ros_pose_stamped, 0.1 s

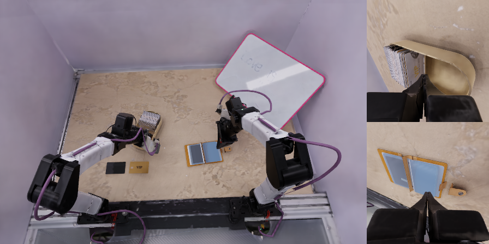R 259 -182 51, 6 38 -92, 11 -92 -37, 0. L 337 150 51, 40 -51 -76, -75 30 -59, 1. Camera -86 -27 938, 47 0 -88, -4 -100 -2
right_pose: {position: {x: 0.2590, y: -0.1818, z: 0.0506}, orientation: {x: -0.979, y: -0.046, z: -0.042, w: 0.193}}
right_gripper: {position: 0.0000}
left_pose: {position: {x: 0.3368, y: 0.1496, z: 0.0505}, orientation: {x: -0.486, y: 0.804, z: -0.341, w: 0.041}}
left_gripper: {position: 0.0005}

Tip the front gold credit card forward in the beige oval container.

right_pose: {position: {x: 0.2591, y: -0.1818, z: 0.0508}, orientation: {x: -0.979, y: -0.046, z: -0.042, w: 0.193}}
left_pose: {position: {x: 0.3356, y: 0.1480, z: 0.0486}, orientation: {x: -0.483, y: 0.806, z: -0.341, w: 0.033}}
left_gripper: {position: 0.0000}
